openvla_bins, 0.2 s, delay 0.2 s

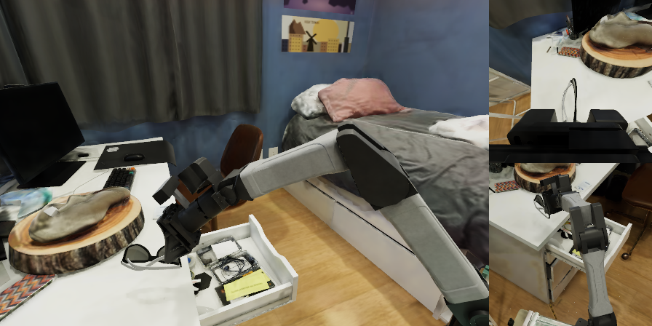R -171 219 551, -79 61 13, -4 -25 97, 15. Camera 497, -2 -92 -39

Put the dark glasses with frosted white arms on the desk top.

112 134 123 128 131 128 0
